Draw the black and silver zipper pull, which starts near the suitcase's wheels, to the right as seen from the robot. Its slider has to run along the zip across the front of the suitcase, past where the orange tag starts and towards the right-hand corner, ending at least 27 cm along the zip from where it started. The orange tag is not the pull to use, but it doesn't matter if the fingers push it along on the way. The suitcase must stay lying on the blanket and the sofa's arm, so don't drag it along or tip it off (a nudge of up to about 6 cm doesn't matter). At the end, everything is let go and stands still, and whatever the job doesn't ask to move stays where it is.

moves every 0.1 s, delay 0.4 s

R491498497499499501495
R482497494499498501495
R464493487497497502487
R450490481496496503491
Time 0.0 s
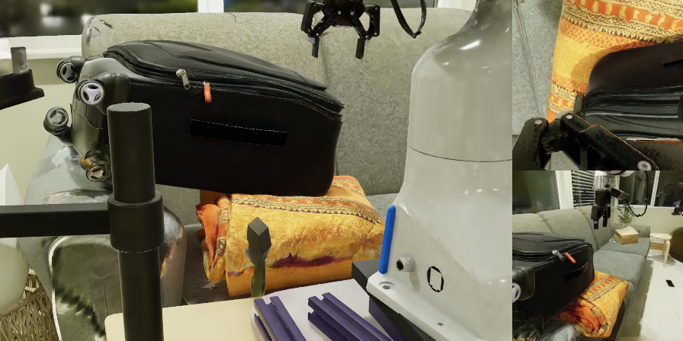C518 R542545568492600503403493477089e549431456

R437486475495495504483
R430482471494495504490
R428479468494495505481
R429479468494496505489
R430479468494496505481
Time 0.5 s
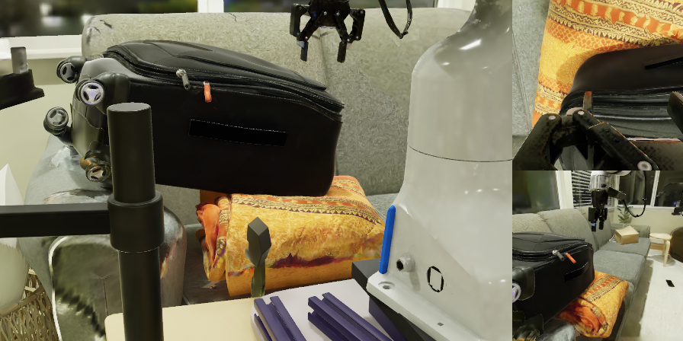C518 R532545566490600501404491473073e547431455

R432480469493496505490
R432482470493496505482
R433484472493496505491
R438492477494496504493
R443500480495497504500
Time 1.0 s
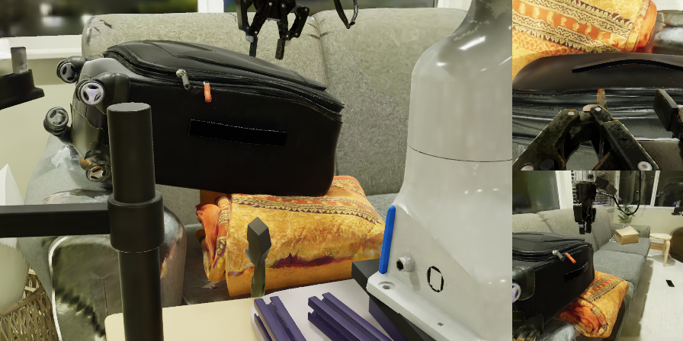C518 R505540556485599493408484465047e541429452

R454512486496499503500
R463523491497500502500
R474529498498501502500
R480531503
R485528506500503502500
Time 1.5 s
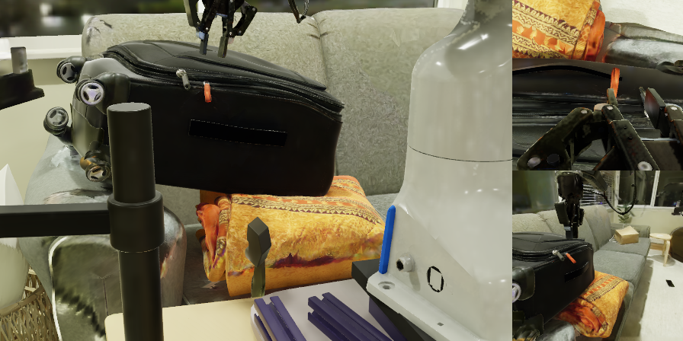C518 R481538545482597486411478459034e536429451

R487524507500503502500
R488517507500503501500
R489512507
R489507508
R490505508
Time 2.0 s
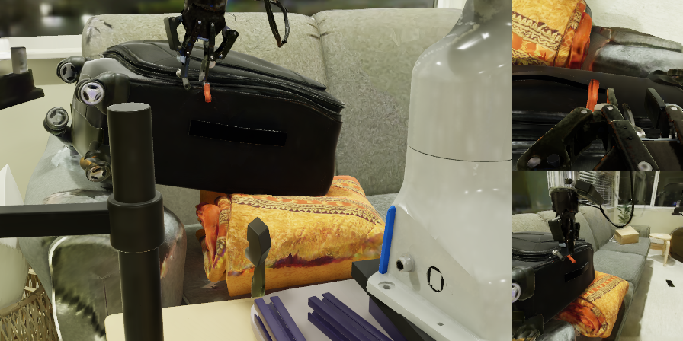C518 R474549541482597483412476459034e533433454

R491502508501502502500
R492500507
R493499506
R493498505
R493498505
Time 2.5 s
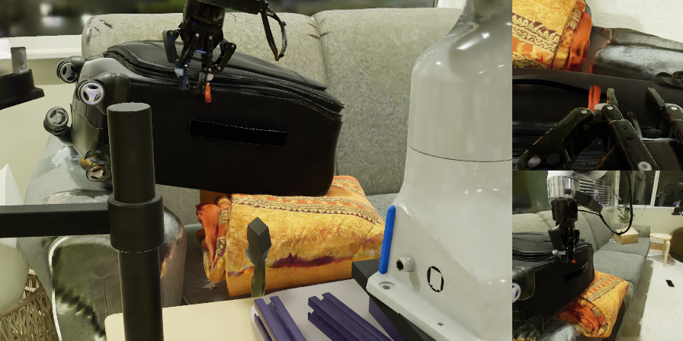C518 R473554541482597482412476459034e532435456

R493498504
R493498504
R493498504
R494498504
R496499503
R497500503
R498501502
R499501501
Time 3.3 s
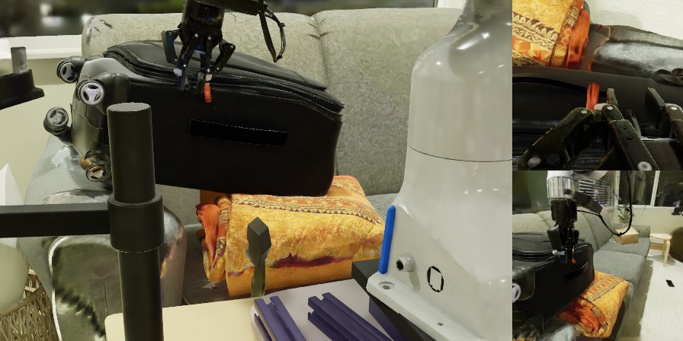C518 R472553542481597483412475460034e531435456

hold
hold
hold
hold
hold
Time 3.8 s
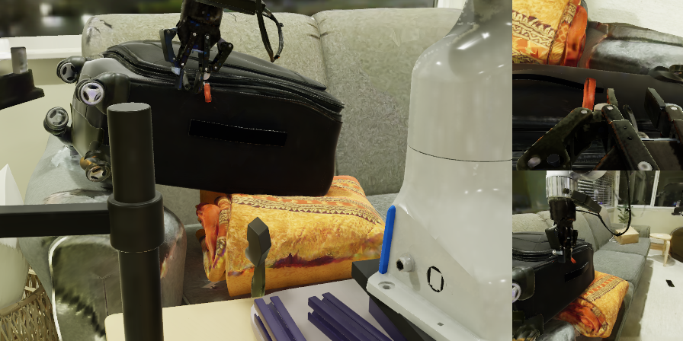C518 R471553542480597483412475460034e531436456

R501500500500500499466
R501500500500500499466
R501501500500500499469
R501501500500500499480
R501501500500500499489
R501501500500500500491
R501501500500500500491
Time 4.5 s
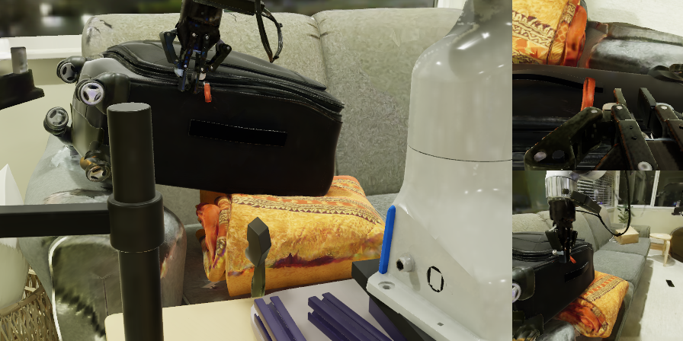C518 R471553542480597483412475461015e531436456

R501501500500500500491
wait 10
R501505500
R501508500
R505511502
R508514503
R515516506
R521517509
R526518511
R528518512
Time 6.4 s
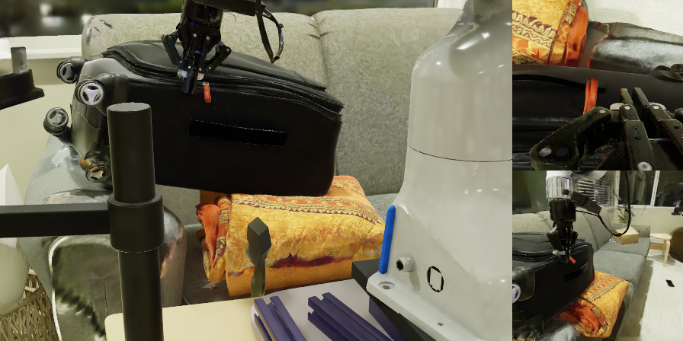C518 R472554543480597484411475461008e531436457

R528519512
R528519512
R528519513
R529519513
R530520513
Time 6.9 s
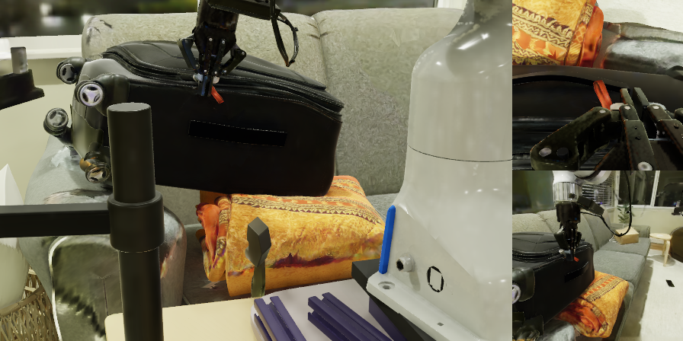C518 R479556546480597484411476461008e533437458

R530520513
R530520513
R530520513
R529520513
R529520513
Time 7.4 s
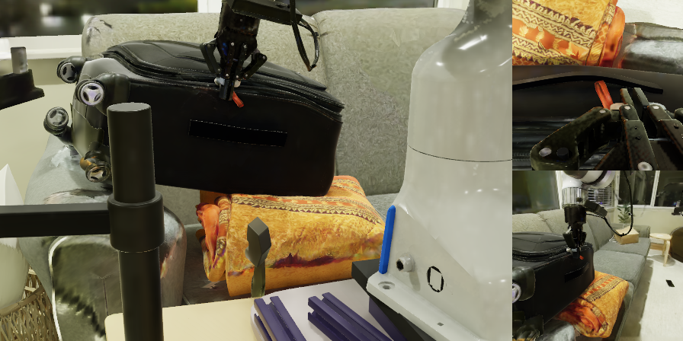C518 R489558550480597484411476461008e536438460

R529520513
R529520513
R529520513
R529520513
R528520513
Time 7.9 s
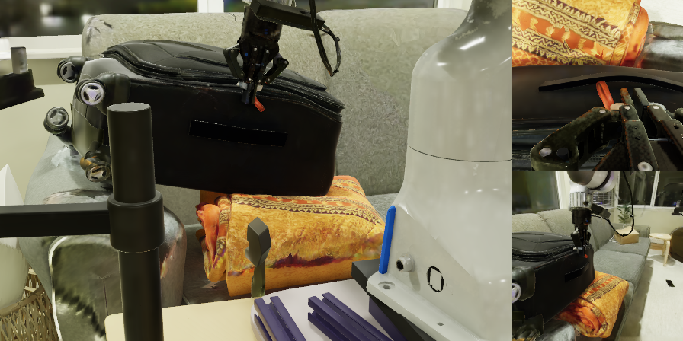C518 R500561555480597485411476461008e539440463

R528520513
R528520513
R529520513
R529520513
R529520513
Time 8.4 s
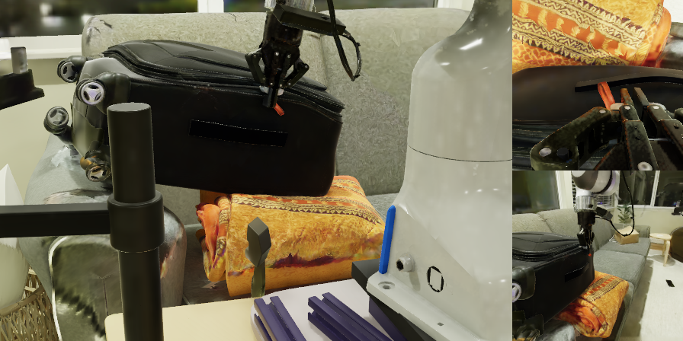C518 R510564559480597485411476461008e542443465

R529520513
R529520513
R529520513
R529520513
R529520513
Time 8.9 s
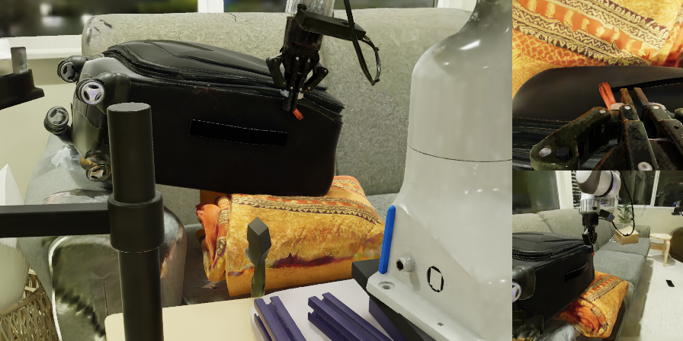C518 R521567564480597485411476462008e546447469

R528520512
R526519511
R523518510
R518516508
R514515506
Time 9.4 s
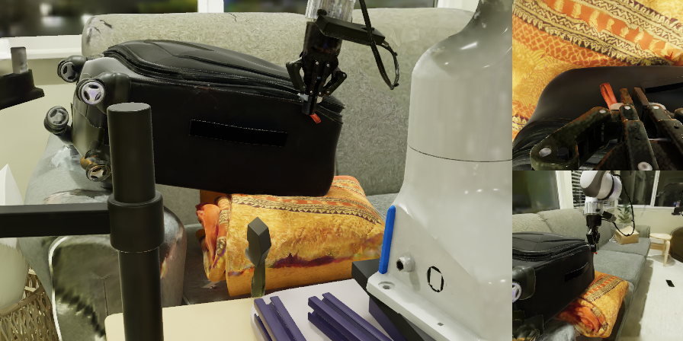C518 R530570568480597485411475462008e549451471

R509514504
R505513502
R503512501
R501512500
R501512500
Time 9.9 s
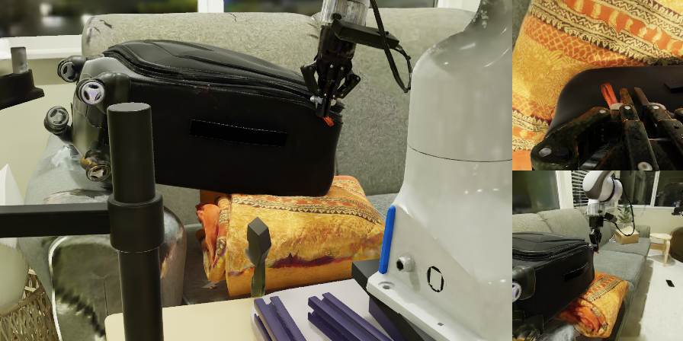C518 R536572571480597485411475462008e551454473

R501512500
R501512500
R501512500
R500506500
R500500500
R500500499499498500516
R500500499499498500516
R501500499499498500516
R501499498499498500507
R504496495
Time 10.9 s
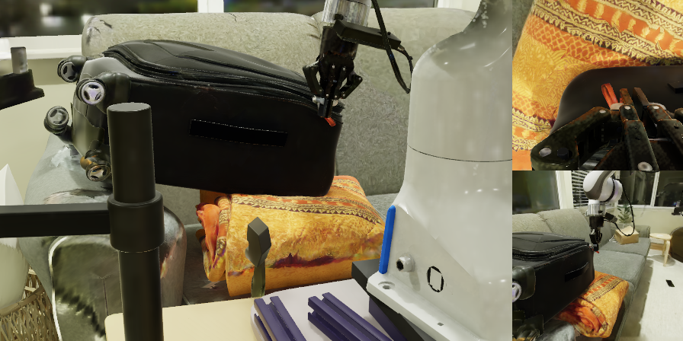C518 R537572571480597484411475462008e552455473

R506492492
R510479491499498500511
R514467490499498500511
R516451490500498500540
R517440490500498500535
